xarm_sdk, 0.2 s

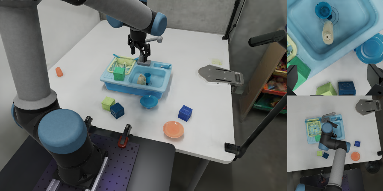R 540 -57 263, 1 0 -100, -57 -82 -1, 85. Camera -228 -294 792, 68 19 -71, 26 -96 0
arm.set_servo_cartesian([539.8, -57.4, 262.9, -179.6, -0.2, -34.5])
arm.set_gripper_position(850)

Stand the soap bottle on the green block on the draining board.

arm.set_servo_cartesian([570.5, -58.3, 190.1, -180.0, 0.2, -32.4])
